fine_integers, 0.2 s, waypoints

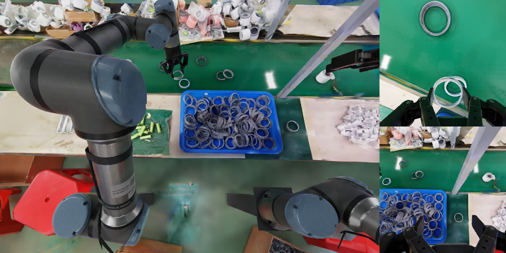R 373 -405 407, 44 0 -90, 2 -100 1, 88. L 636 75 63, -19 -9 -98, 50 -87 -1, 56. Camera 67 8 756, 37 0 -93, 0 -100 0
37323,-40481,40706,30569,368,7025,8760,63580,7543,6277,29766,8019,-3271,5633

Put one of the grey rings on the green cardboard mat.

37324,-40481,40710,30569,368,7026,8760,62583,8446,6116,29929,7516,-2961,1596
